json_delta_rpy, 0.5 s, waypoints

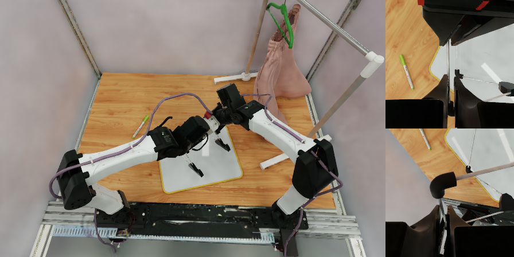R 295 11 207, 30 60 -74, -53 -54 -65, 3. L 250 51 206, 70 -24 -68, -64 -63 -44, 4. Camera -184 13 963, 53 2 -85, 3 -100 -1

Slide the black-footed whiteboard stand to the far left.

{"right": {"position": {"x": -1.7, "y": 1.4, "z": 1.1}, "rotation": {"roll": 0.8, "pitch": 0.2, "yaw": 0.4}, "grip": 0.45}, "left": {"position": {"x": 0.6, "y": -1.4, "z": 1.4}, "rotation": {"roll": -0.6, "pitch": -0.2, "yaw": 0.0}, "grip": 0.00}}
